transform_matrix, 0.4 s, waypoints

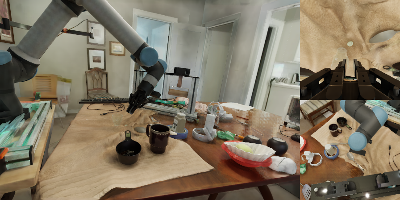R 507 67 87, -54 -31 -79, 51 -86 -1, 16. Camera 441 -631 302, 21 95 -22, 98 -20 9
matrix: 0.675 0.506 -0.537 0.507 0.401 -0.862 -0.309 0.067 -0.619 -0.007 -0.785 0.087; gripper: 0.016

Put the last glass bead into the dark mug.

matrix: 0.760 0.331 -0.560 0.511 0.321 -0.940 -0.119 0.060 -0.565 -0.089 -0.820 0.066; gripper: 0.021
